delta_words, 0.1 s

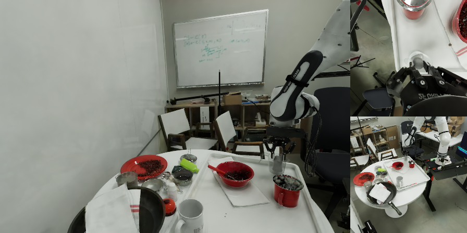R 467 423 737, 0 100 -2, -89 1 45, 32. Camera 512, -2 24 97, 100 7 0

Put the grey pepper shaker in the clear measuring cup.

R left 2 down 20 away 8 tipaway 1 close 31
